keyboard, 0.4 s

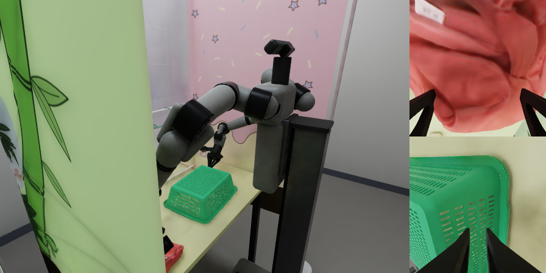R 33 620 1182, -37 77 -52, 44 64 63, 17. L -214 626 581, -21 98 1, -53 -10 -84, 89. Camera 703, 0 34 94, 100 0 0

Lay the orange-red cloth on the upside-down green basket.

L> a1 f10 w2 i6 l4 x19
